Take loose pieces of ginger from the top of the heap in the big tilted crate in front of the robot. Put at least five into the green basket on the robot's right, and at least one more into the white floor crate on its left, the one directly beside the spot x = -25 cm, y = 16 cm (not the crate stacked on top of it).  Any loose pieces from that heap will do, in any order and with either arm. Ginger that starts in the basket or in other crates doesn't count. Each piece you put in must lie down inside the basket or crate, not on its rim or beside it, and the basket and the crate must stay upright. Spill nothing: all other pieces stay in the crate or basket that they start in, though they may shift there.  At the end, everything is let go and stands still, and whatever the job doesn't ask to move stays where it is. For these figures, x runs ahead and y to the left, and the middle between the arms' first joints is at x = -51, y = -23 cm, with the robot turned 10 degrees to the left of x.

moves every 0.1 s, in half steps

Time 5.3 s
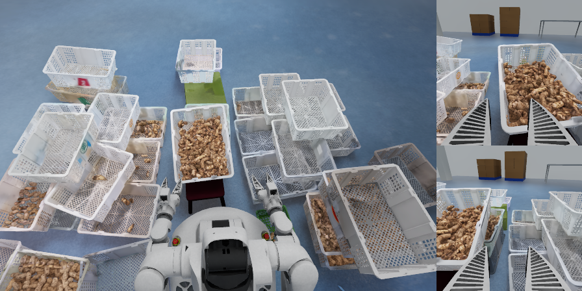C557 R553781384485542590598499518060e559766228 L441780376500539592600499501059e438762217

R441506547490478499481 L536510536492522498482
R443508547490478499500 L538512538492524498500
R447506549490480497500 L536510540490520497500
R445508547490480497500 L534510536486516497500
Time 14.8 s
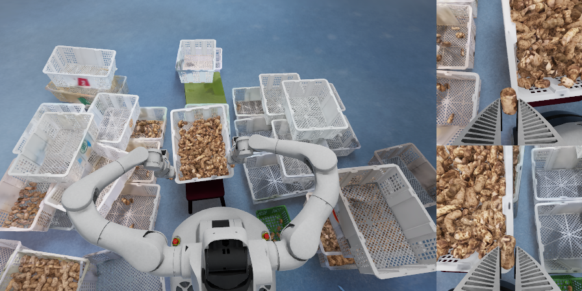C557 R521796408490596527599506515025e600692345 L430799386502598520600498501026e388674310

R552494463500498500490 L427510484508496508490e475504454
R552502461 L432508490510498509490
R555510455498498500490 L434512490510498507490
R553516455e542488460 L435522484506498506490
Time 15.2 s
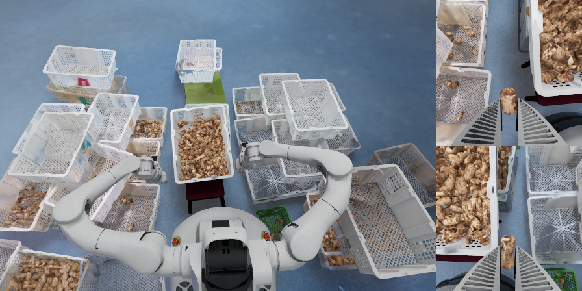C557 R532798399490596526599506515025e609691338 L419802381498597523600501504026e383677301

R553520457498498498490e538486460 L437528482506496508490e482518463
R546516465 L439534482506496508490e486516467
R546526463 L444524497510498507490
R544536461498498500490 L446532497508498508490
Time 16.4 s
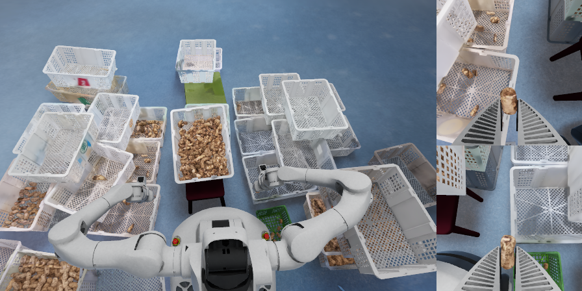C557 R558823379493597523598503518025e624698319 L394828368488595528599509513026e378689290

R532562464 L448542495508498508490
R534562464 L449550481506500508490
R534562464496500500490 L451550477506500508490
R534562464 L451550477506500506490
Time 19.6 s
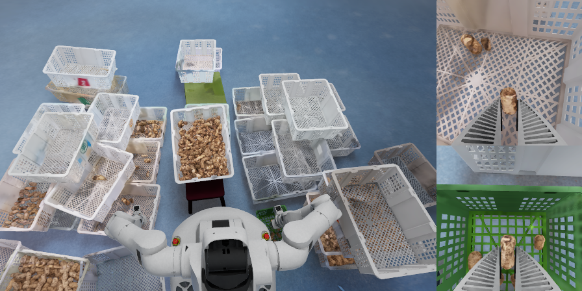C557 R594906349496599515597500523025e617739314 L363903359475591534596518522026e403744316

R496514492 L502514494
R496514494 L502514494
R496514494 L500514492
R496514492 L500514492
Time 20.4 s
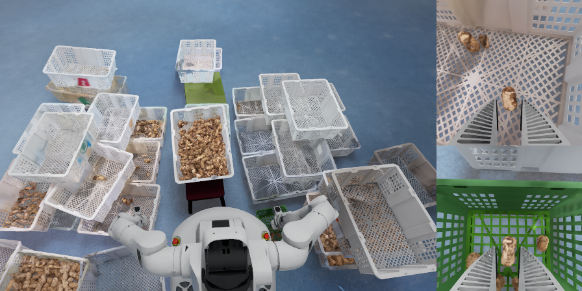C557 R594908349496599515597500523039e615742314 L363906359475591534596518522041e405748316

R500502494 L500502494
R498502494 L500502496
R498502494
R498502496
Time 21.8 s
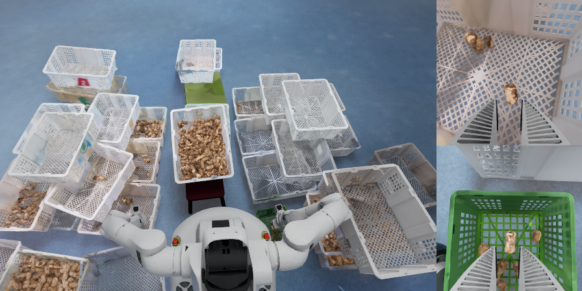C557 R593892346496599514597500523042e623729311 L364899356475591532595518524041e398738316

R479392523502500502511e537440456 L503430512
R460388536504502504506e533448454 L505420516
R456394533504506504500 L505420516
R442398537504504506500 L505418516e450426459
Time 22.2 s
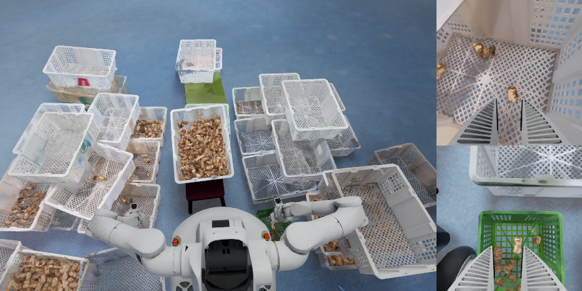C557 R585872351494599516598502522049e629720304 L365885356475591533596518523041e390724313

R436402536504504506500 L503418516e453428451
R436404538504504506500 L498420506
R434404540504504506500 L502420508
R434404538504502506500 L503420516
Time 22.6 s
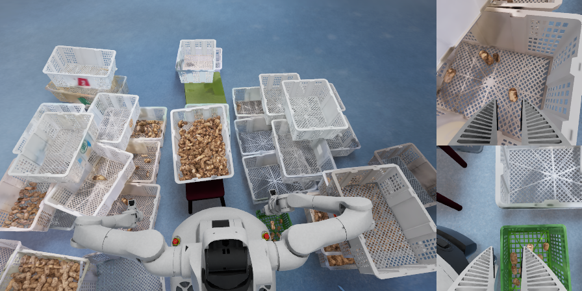C557 R572854357491598518598506519049e630715302 L366871356475591532596518523041e382712303

R432404536504502506500 L501424516
R442418533504502504500 L499442516
R452432527504502504500 L499458514
R457438524 L497466510
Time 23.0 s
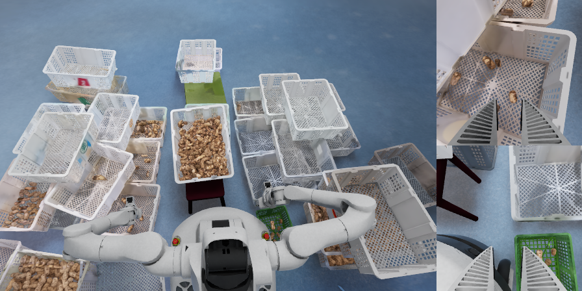C557 R561839362488597520598509516049e630712304 L367861356476591532596517524041e378705295

R473458516502500502500e497476518 L498478508e499486490
R471458516504500502500e497472518 L495482520504504502500
R460442530506502504500 L497486522504504502500
R454434531504500504500 L497492512
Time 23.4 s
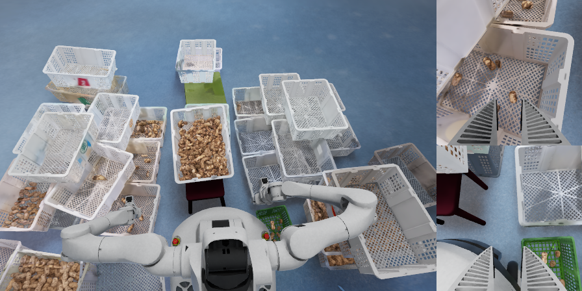C557 R554830365486597521598510516049e629708308 L367859357476591533596517524041e378704293

R471458520 L496496506
R473460516504500502500 L496496506
R465448518502502504500e492462526 L498498504
R457438524504502504500e488452535 Le503496510
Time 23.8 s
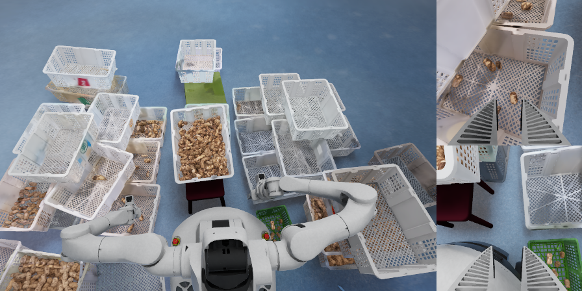C557 R548821367485597521598513515049e628704312 L367859356475591533596518522041e378704294

R470452528 Le503496510
R471456522504500502500 L499492516
R463448520 L500498504
R457440524504502504500 L500504492
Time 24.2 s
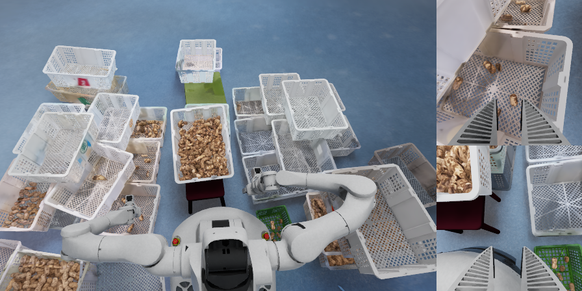C557 R540811371483596523598514514049e625698317 L367858358475591534596518522041e378703294

R473462514 L500504492
R469464516e480456531
R457456524502502502500e471446544
R464462528
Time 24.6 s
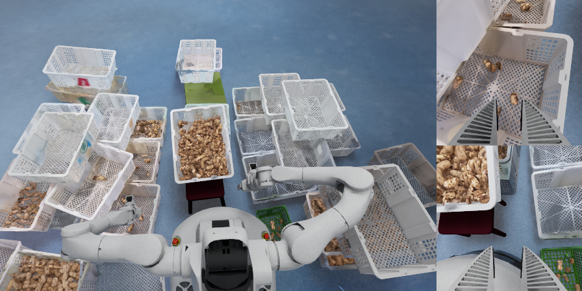C557 R533804374482595524598515513049e622691323 L367859358475591534596518522041e378703295

R462470526504502502500
R450470527502502504500
R442476529502502504500
R438486526502502504500e453472549
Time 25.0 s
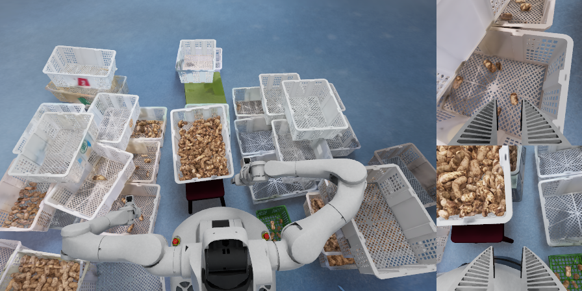C557 R523798379479594526598518512049e616687331 L367859358475591534596518522041e378703295

R436496526e449478551
R434496530502502502500
R434506526502502504500
R436512524
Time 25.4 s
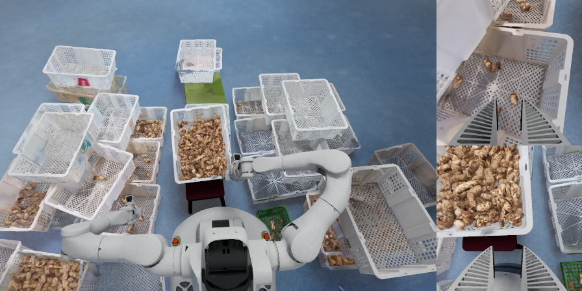C557 R510798385478593528597520511049e605686340 L367859358475591534596518522041e378703295

R436514524500502504500
R434514526
R434514524502502504500
R432514524e452536531
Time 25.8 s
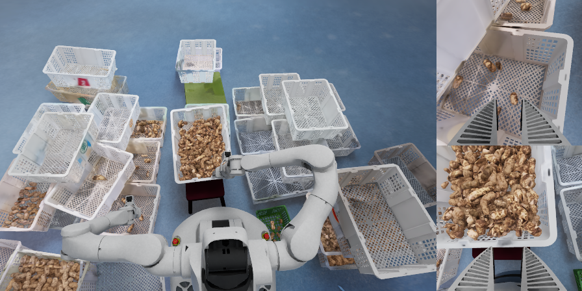C557 R497799391476592530597522510049e595688347 L367859358475591534596518522041e378703295

R434514524500502504500e452542529
R443520523
R465514512
R469512510500502500500
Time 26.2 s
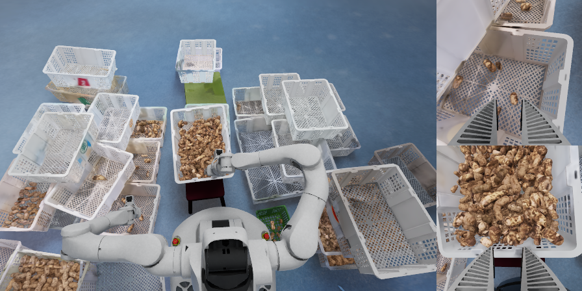C557 R487801395474592530597524509049e587694352 L367859358475591534596518522041e378703295

R465510516
R463510516502502502500e473530510
R475508511e486528505
R488516507
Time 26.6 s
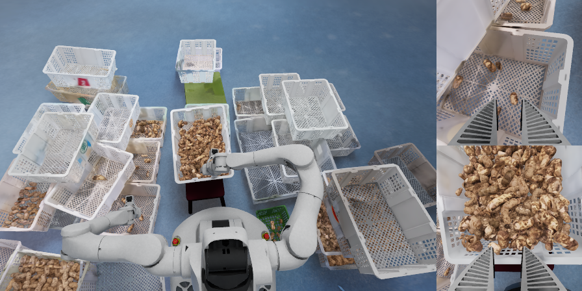C557 R481803397474592531597525508049e583698353 L367859358475591534596518522041e378703295

R487514511
R485512509500500502500
R488510507
R490508507
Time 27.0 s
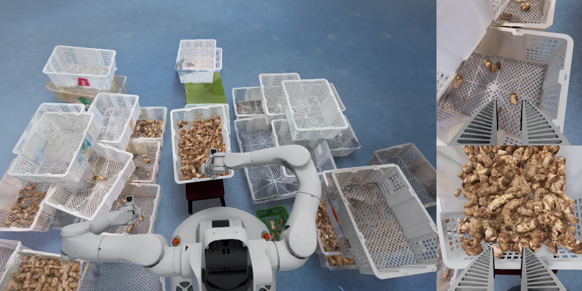C557 R479805399474591531596525507049e580700354 L367859358475591534596518522041e378703295

R488506507502500502500
R488506505
R490506507
R492504508
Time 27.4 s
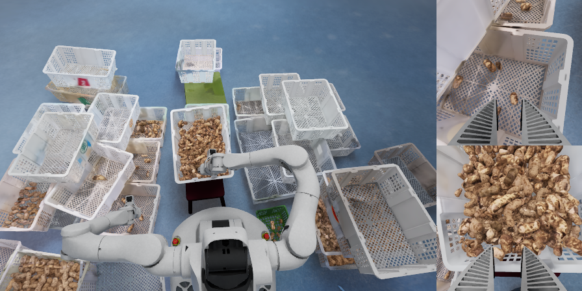C557 R477806400473591531596526507049e579701354 L367859358475591534596518522041e378703295

R494502506e500514500
R496500504e502512498
R504504500
hold
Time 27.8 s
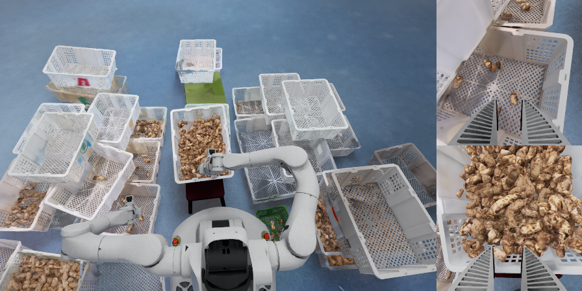C557 R476806400473591531596526508049e579703354 L367859358475591534596518522041e378703295

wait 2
R498514508
R493530514
R489540509
R490542507
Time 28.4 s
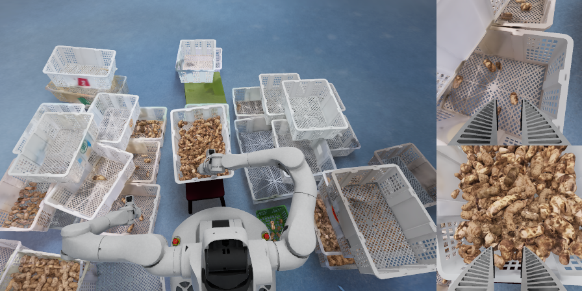C557 R476812403473591532596526507049e577706354 L367859358475591534596518522041e378703295

R490534505
R492526504e492528500
R492520504e494524498
R494520502
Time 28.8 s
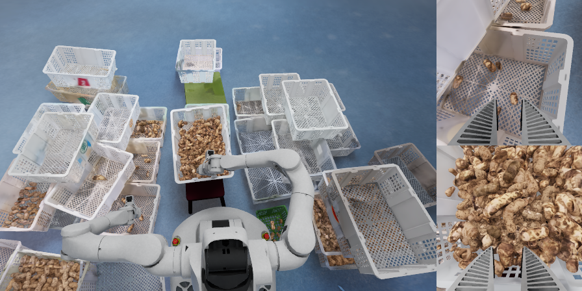C557 R474816404473591532596526508049e575710354 L367859358475591534596518522041e378703295

R494514502
R494512500
R494506500500502502460
R496504498500502502460
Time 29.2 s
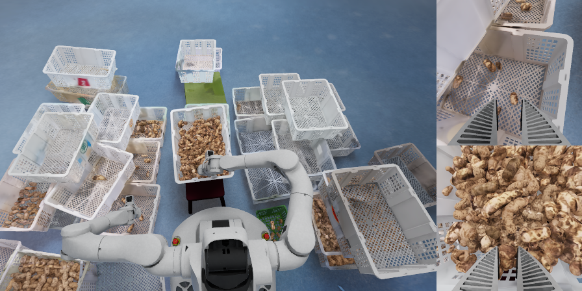C557 R474818405473591532596526507030e574711354 L367859358475591534596518522041e378703295

R498502498500500500468
R496500498500500500472
R496500498500500500472
R498500498500500500472
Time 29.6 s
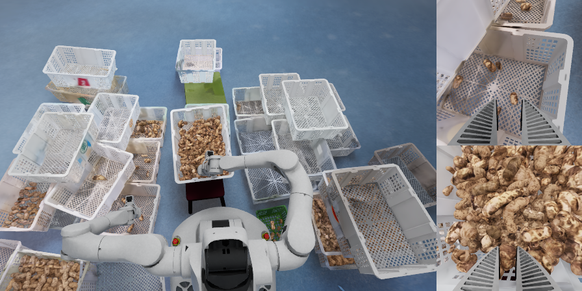C557 R474818404473591532596526507028e574711354 L367859358475591534596518522041e378703295

R500486500
R500470500
R498444500
R498426502
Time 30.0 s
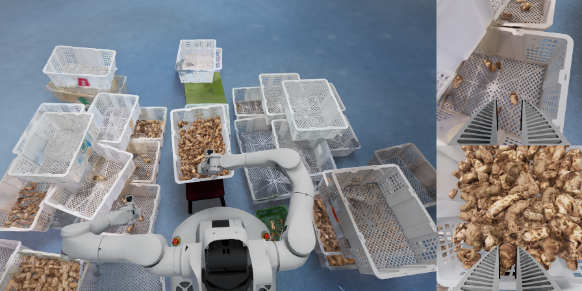C557 R474812404473591532596526507028e575709355 L367859358475591534596518522041e378703295

R500434504
R500448504
R500470500
R498486500
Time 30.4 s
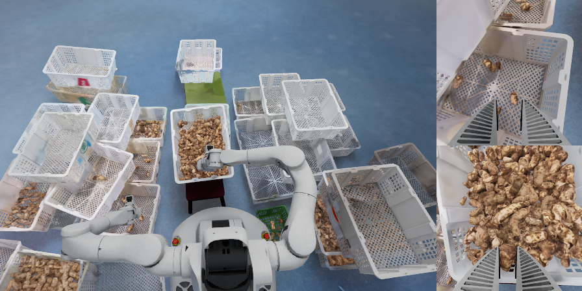C557 R474804405473591532596526507028e576704355 L367859358475591534596518522041e378703295

R498494498
R498496498
R498496498e504506498
R498494498
hold
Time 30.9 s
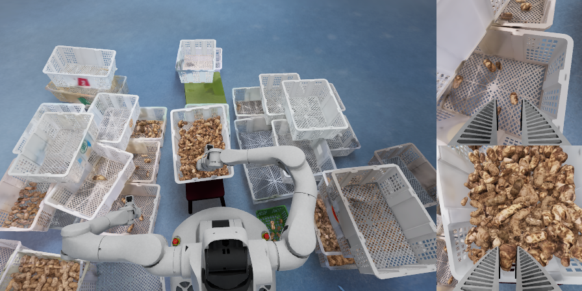C557 R474803405473591532596526507028e577704355 L367859358475591534596518522041e378703295

hold
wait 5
R521494491
R541486482498498498490
R559482483
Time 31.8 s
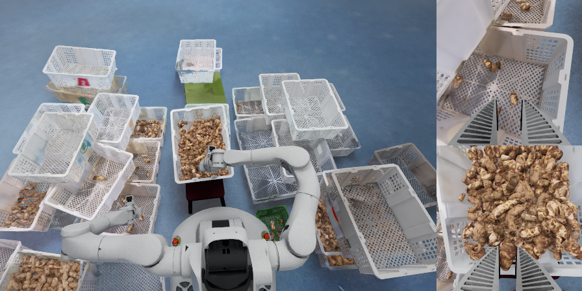C557 R478802401473591531596526508028e581703353 L367859358475591534596518522041e378703295

R565480482498498496490
R569484478
R569486478500498496490
R571492478
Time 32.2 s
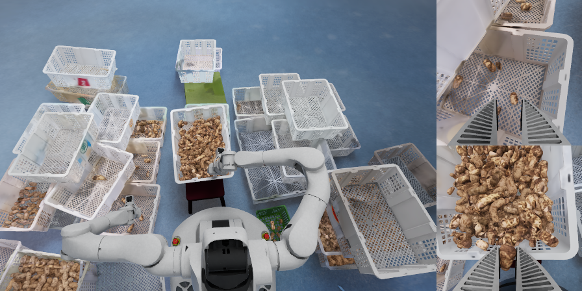C557 R492801396475592529597523509028e593700349 L367859358475591534596518522041e378703295

R569492478498500496490
R570494476e550472471
R569494478500498496490e550470467
R563488480500498498490
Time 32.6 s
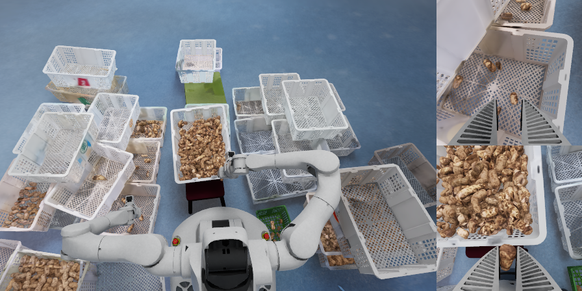C557 R506801390478594527597520510028e603696343 L367859358475591534596518522041e378703295

R563490480500498498490
R565494478500498498490
R566496476498498498490
R566502476498500498490e543482456
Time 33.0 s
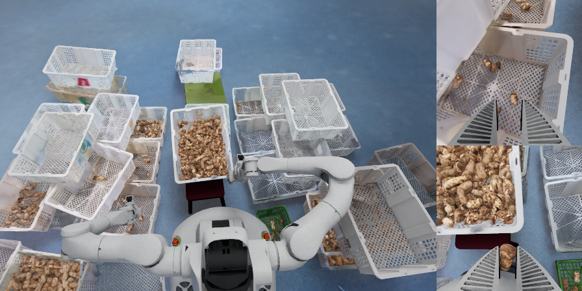C557 R519802384480595525598518511028e613695335 L367859358475591534596518522041e378703295

R565508478500500496490e539482456
R557506485502498498490
R557516481500498498490
R555528479498498498490
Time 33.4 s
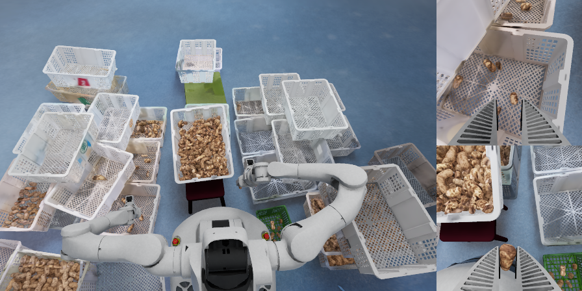C557 R532806379482595525598515513028e620695326 L367859358475591534596518522041e378703295

R549534481498498498490
R545542481498498498490e518506473
R543548480498498498490e513506479
R537548490498498498490
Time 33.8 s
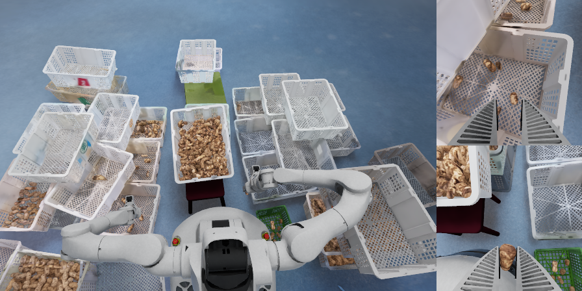C557 R541815374484596523598513515028e624698321 L367859358475591534596518522041e378703295

R537554490498500498490
R539562484498500496490
R537562482496500496490
R537562484
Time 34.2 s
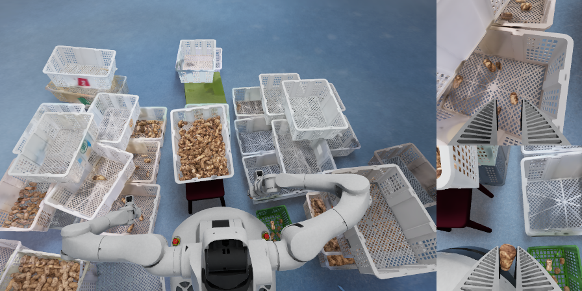C557 R549826372486597521598510516028e625701319 L367859358475591534596518522041e378703295

R537564484498498498490
R537564482498498498490
R539564484496500496490
R539564484
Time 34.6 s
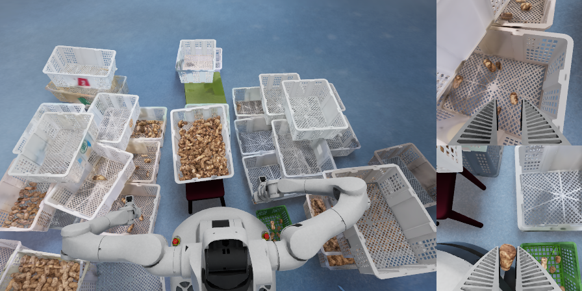C557 R556839369488597520598508517028e625705317 L367859358475591534596518522041e378703295

R537564482498498498490
R537564480498498496490
R539562482
R539564482496500498490
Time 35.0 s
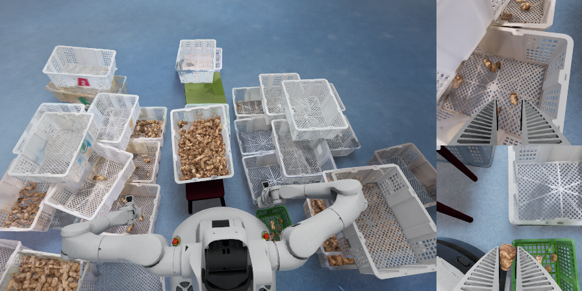C557 R563851365490598519598507519028e625709317 L367859358475591534596518522041e378703295

R539564482496500496490
R539564482498498496490
R537566480498498496490e498534494
R539566480496498496490e496536494
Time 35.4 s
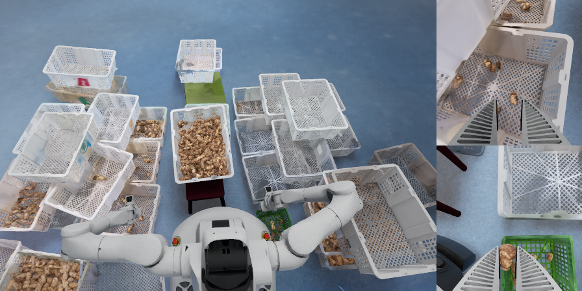C557 R571863363492598518598504520028e624714318 L367859358475591534596518522041e378703295

R542568472
R540566474496498496490
R535566484
R529568486498498498490
